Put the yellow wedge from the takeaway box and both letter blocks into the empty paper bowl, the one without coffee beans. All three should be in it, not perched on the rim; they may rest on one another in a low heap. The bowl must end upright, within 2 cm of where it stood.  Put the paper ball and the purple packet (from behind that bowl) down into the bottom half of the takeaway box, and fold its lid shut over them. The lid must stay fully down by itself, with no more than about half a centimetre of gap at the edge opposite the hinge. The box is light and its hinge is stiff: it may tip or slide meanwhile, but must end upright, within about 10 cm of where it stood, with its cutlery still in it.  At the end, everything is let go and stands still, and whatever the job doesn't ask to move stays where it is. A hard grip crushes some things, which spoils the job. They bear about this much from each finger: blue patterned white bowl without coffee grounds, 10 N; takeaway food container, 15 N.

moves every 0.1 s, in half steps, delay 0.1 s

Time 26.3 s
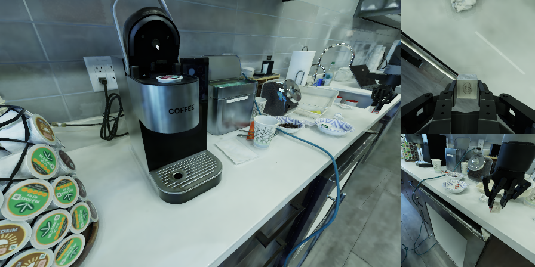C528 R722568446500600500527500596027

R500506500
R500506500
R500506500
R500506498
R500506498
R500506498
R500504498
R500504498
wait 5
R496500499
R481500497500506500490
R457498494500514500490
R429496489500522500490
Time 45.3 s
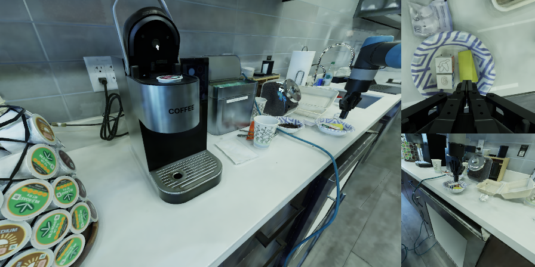C528 R660570420500600500591500541001

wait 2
R502506500501498498538
R502510500503498495538
R500514500502496493538
R500514500502496493538
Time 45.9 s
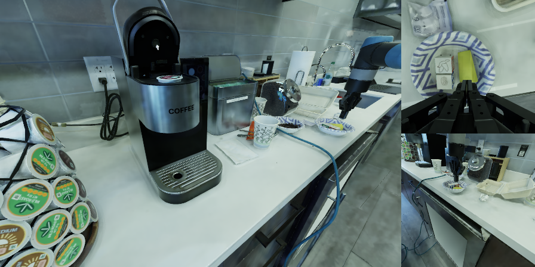C528 R660570420502600501591498541011

R500516500502496493528
R500516498502496493512
R500518498502496493500
R500520498502496493500
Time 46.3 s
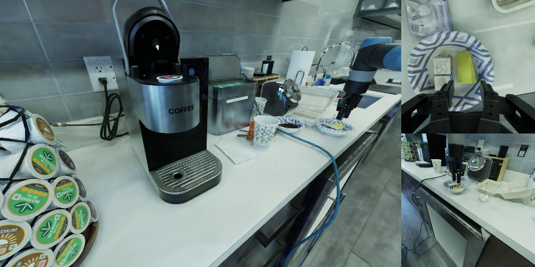C528 R660571420504600503590495543039

R500520498502496493500
R500518498
R500518498
R500518498
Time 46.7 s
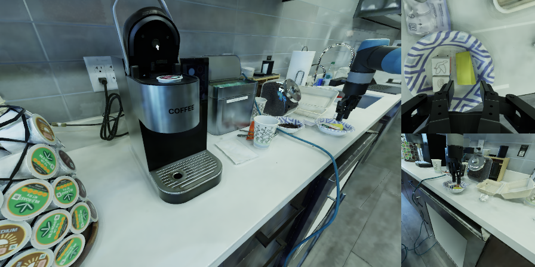C528 R660572420507600504589492544039

R499518496
R499518496
R499516496
R500516498
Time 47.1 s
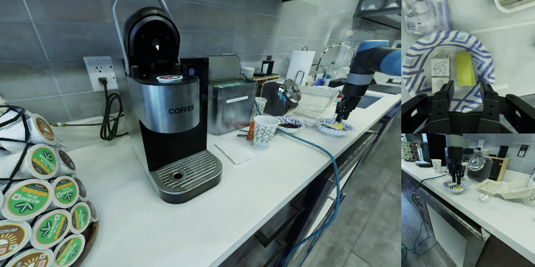C528 R660573420507600504589491544039

R500516498
R500518498
R500518498
R500518498
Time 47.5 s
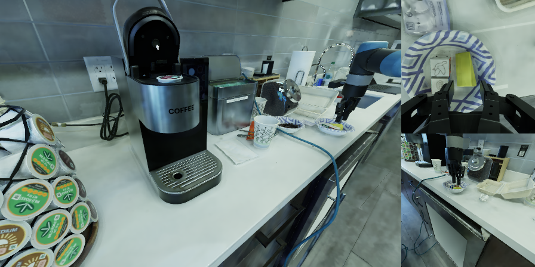C528 R660574420507600504589491544039

R501516498
R501514498
R501512496
R501510496
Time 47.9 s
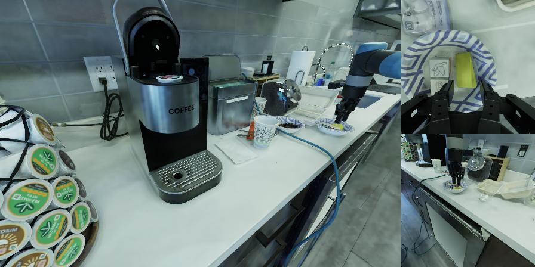C528 R660575420507600504589491544039

R501510498
R500510498
R500508498
R500504500
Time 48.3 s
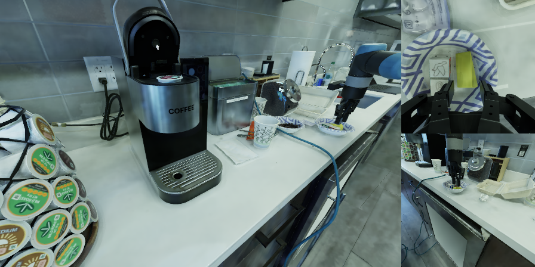C528 R660576420507600504589492545039

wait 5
R500504500
R500510500
R500514500
R500520500
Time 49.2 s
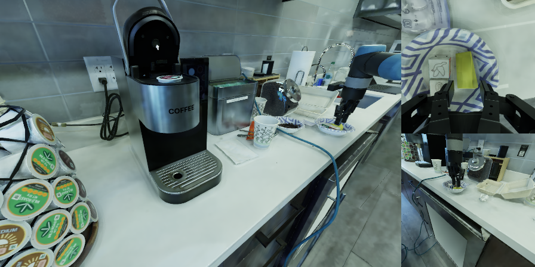C528 R660577420507600504589492544039

R500520500
R500520500
R500520498
R500520498
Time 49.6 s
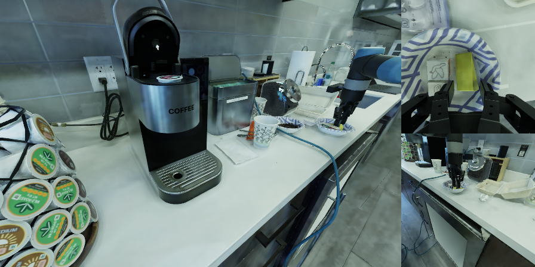C528 R660579420507600504589492544039

R500516498
R500514498
R500512498
R500510498
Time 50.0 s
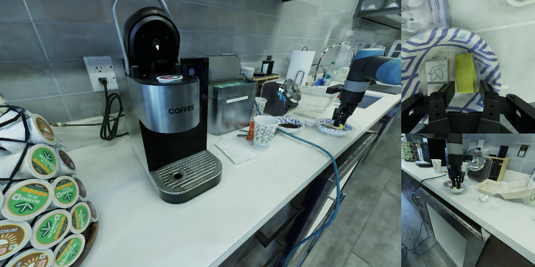C528 R660580420507600504589491544039

R500508498500500498461
R500508498500500500461
R500508498500500500461
R499506496
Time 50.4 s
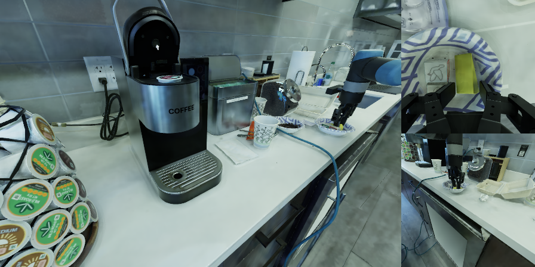C528 R660581420508600504589491544028

R500504498500500500472
R500502498500500500487
R500492498
R500482500
